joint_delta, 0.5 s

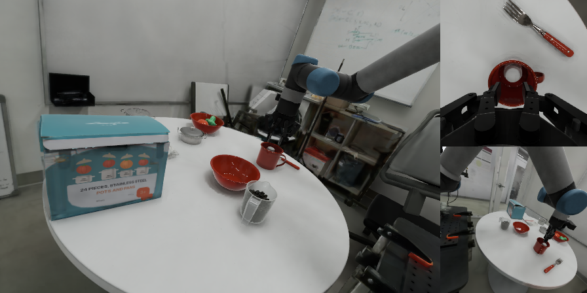R joints -215 -51 91 -130 -90 21, 624 -273 117, 0 0 -100, -83 -55 0, 34. Camera 270 497 402, 56 -72 -42, -69 -68 25

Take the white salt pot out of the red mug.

R499535503463500499501
